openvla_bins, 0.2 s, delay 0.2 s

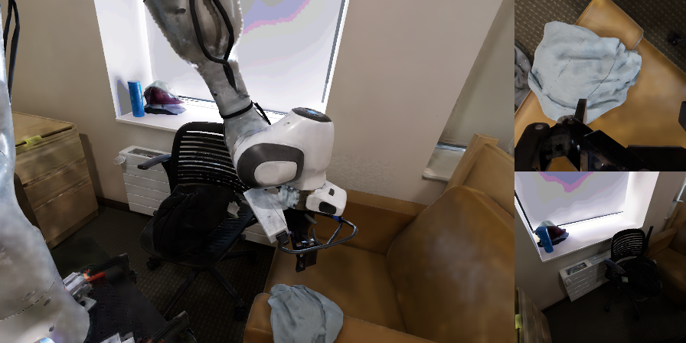R 80 199 598, -4 86 51, -35 -48 80, 86. Camera 523, 8 -87 -48

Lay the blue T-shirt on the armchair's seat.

131 131 124 127 130 129 249
